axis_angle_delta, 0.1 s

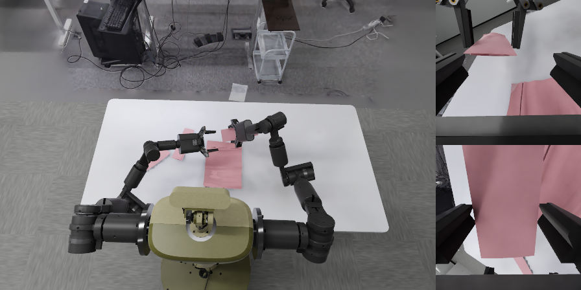R 536 -111 207, 38 34 -86, -86 -22 -46, 66. L 489 -36 216, 30 -91 -29, -90 -16 -40, 78. Camera -142 -41 1379, 46 0 -89, 4 -100 2

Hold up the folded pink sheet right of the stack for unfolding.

right position: 0.0 0.0 0.0; rotation: 0.12 0.70 0.70 0.1; gripper: 6.3
left position: 1.3 0.5 0.4; rotation: -0.53 -0.69 0.48 5.3
